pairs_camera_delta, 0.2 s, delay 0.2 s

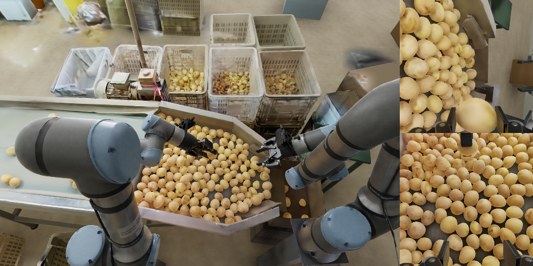R 257 109 1011, -74 34 58, 11 -80 59, 64. L 49 92 1010, 78 42 46, 62 -38 -69, 49. Camera 950, -3 -56 -83

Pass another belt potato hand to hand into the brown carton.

R: position x=-147 y=-23 z=-20 rotation rx=+4.1 ry=-11.5 rz=+8.8 grip=+1 | L: position x=+2 y=+0 z=+0 rotation rx=-0.2 ry=+0.2 rz=-0.4 grip=-40
